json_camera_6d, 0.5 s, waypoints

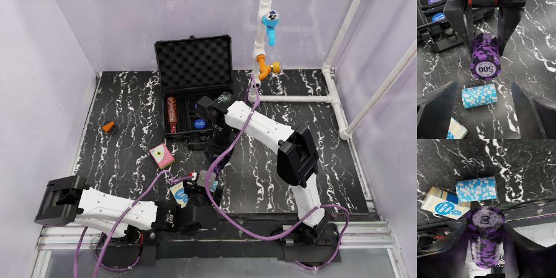R 31 82 918, -2 63 78, 94 27 -20, 39. L 1 134 855, 33 -70 64, 94 29 -17, 67. Camera 954, -2 -51 -86
{"right": {"position": [0.031, 0.082, 0.918], "rotation": [0.338, -0.730, 0.594, 0.941, 0.274, -0.199], "gripper": 0.039}, "left": {"position": [0.001, 0.134, 0.855], "rotation": [0.064, -0.658, -0.750, 0.942, 0.287, -0.172], "gripper": 0.067}}

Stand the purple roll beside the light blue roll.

{"right": {"position": [0.032, 0.081, 0.918], "rotation": [0.333, -0.735, 0.591, 0.943, 0.272, -0.193], "gripper": 0.000}, "left": {"position": [0.020, 0.106, 0.893], "rotation": [0.071, -0.668, -0.741, 0.939, 0.296, -0.177], "gripper": 0.066}}
